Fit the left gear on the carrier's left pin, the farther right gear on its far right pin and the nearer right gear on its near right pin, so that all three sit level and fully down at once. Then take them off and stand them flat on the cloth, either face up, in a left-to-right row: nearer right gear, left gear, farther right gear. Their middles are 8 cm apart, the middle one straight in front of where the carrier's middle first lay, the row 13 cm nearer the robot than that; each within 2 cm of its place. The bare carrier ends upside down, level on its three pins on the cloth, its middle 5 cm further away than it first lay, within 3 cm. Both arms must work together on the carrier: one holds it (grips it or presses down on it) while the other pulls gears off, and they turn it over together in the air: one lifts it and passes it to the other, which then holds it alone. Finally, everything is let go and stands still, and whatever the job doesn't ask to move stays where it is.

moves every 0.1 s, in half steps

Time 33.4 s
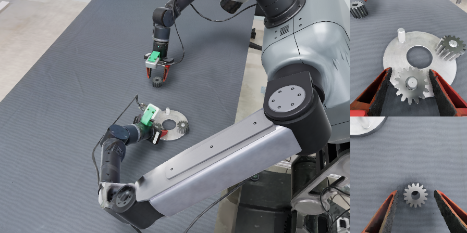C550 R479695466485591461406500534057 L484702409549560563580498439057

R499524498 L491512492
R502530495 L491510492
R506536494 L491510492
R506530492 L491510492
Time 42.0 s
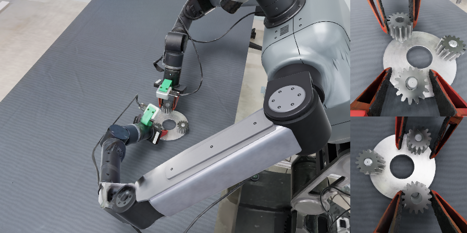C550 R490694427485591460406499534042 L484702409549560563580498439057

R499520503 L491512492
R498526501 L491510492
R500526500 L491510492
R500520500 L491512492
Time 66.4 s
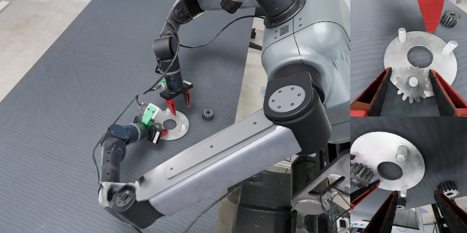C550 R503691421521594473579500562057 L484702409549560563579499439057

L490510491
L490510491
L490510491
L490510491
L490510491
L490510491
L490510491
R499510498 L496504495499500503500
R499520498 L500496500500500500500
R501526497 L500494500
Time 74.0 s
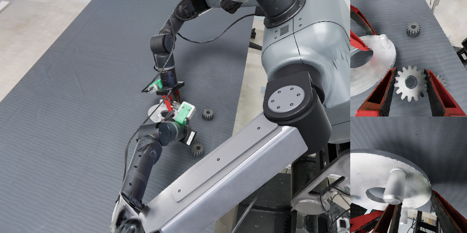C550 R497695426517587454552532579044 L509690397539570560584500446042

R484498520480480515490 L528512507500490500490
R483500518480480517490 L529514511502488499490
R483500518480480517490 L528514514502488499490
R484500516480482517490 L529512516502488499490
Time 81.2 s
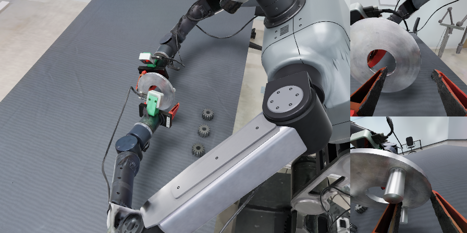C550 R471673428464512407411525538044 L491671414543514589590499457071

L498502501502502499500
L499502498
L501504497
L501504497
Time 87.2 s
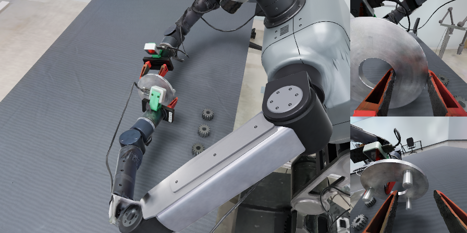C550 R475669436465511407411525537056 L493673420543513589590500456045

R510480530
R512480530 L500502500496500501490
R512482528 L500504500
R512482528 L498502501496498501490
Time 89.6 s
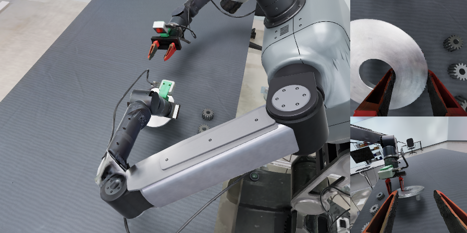C550 R482658451464511407411525537056 L492688414523582552594495467044

L494514508472496516490
L494514508472494516490
L492514509472492516490
L491516510472494516490
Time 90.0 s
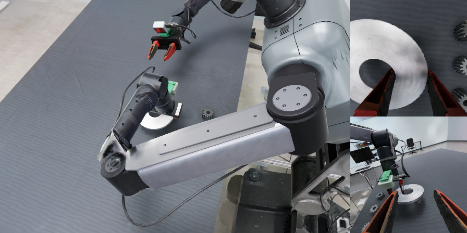C550 R482658451464511407411525537056 L492692412513594531595497469044

L491516510472494516490
L491516511474492515490
L493518511475492515490
L495524510484494510490
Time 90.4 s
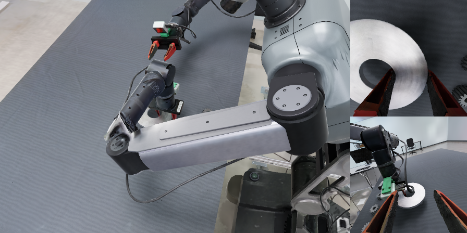C550 R482658451464511407411525537056 L491695412504599512596499471044

L501530508491494505490
L498532505498494505490
L495532504501494504490
L493526504503494501490
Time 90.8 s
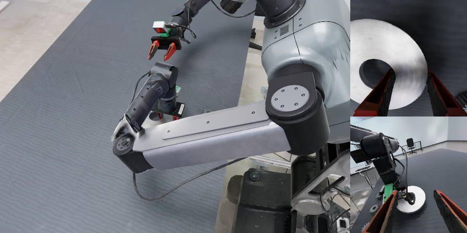C550 R482658451464511407411525537056 L491700413503600509596500472044

L492520503501494502490
L492514503501494504514
L495510504503494501513
L497508503503494501510
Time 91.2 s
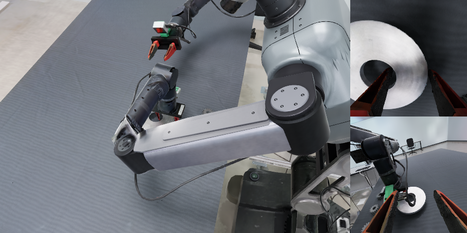C550 R482658451464511407411525537056 L491701413502600509596501471056

L496510499
L496510499
L496510499
L497494499
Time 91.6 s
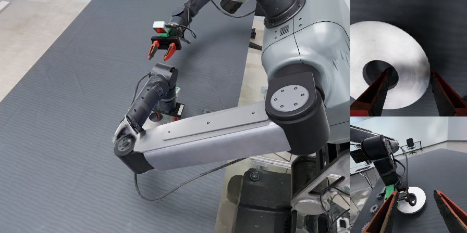C550 R482658451464511407411525537056 L490701413501600510596502472056

L499482498
L499474496
L495468498
L494468496
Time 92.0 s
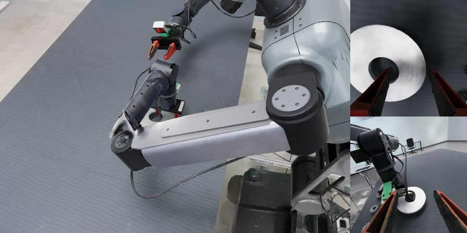C550 R482658451464511407411525537056 L491696414502599511596501473056

L494468494
L496480493
L495482491
L495478487
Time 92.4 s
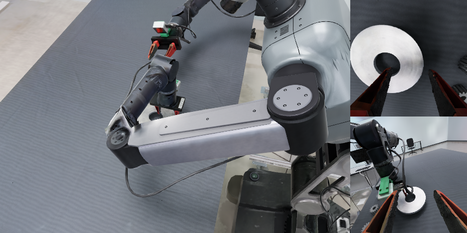C550 R482658451464511407411525537056 L491692413502599511596501473056

L491472486
L489474487
L494478487
L494478489
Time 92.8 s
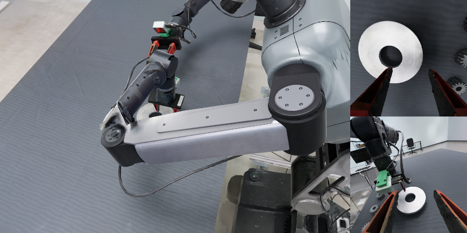C550 R482658451464511407411525537056 L490687411502599510596501473056

L495480491
L494482494
L496484495
L496486495
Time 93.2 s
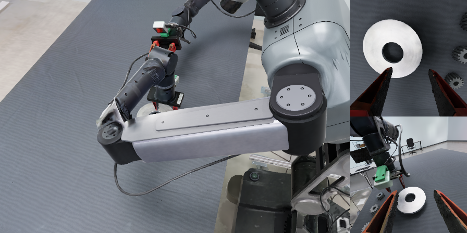C550 R482658451464511407411525537056 L490684410501599510596502473056

L496486495
L496488495
L497488497
L497490497
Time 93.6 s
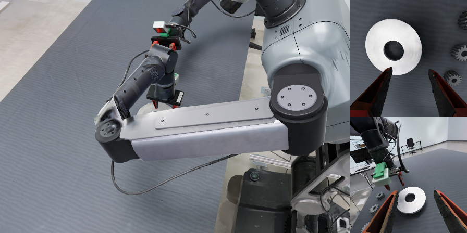C550 R482658451464511407411525537056 L489682409501600510596502473056

L497490497
L497492497
L497492497
L497492499
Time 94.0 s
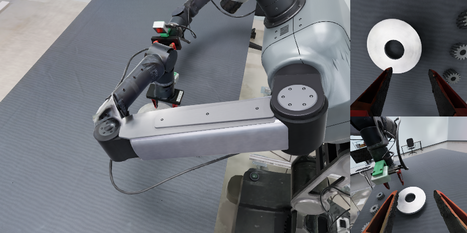C550 R482658451464511407411525537056 L489680409501600510596502473056

L497492499
L499494498
L499494498
L497494497
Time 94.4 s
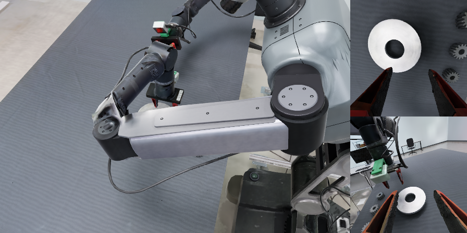C550 R482658451464511407411525537056 L489679409501600510596502473056

L497494497
L497494497
L499494498
L497494499
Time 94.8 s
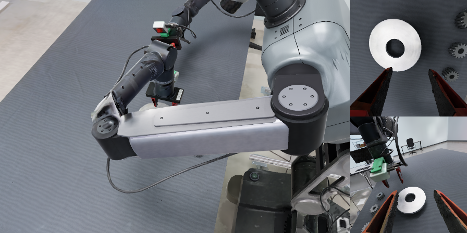C550 R482658451464511407411525537056 L489678408501600510596502473056

L497494499
L497494499
L497494499
L499496498
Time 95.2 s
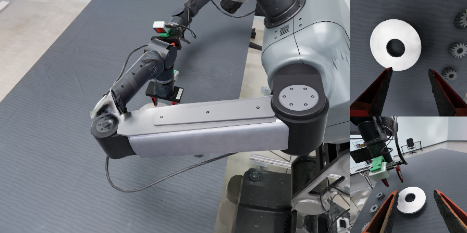C550 R482658451464511407411525537056 L489677408501600510596502473056

hold
hold
hold
hold
hold
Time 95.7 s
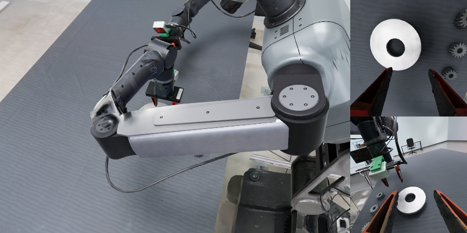C550 R482658451464511407411525537056 L489677408501600510596502473056

hold
hold
hold
hold
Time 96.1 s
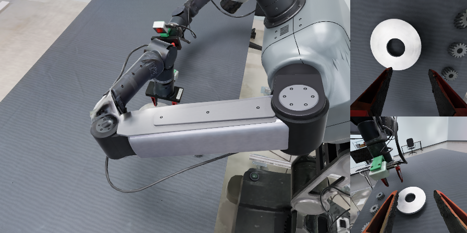C550 R482658451464511407411525537056 L489677408501599510596502474056

hold
hold
hold
hold
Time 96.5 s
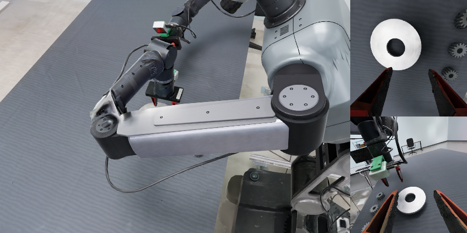C550 R482658451464511407411525537056 L489677408501599510596502474056

hold
hold
hold
hold
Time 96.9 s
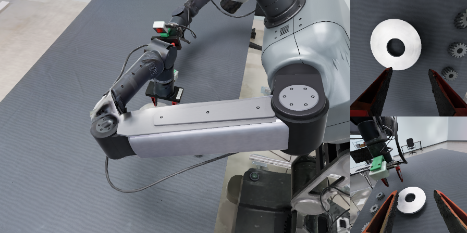C550 R482658451464511407411525537056 L489677408501599510596502474056

done
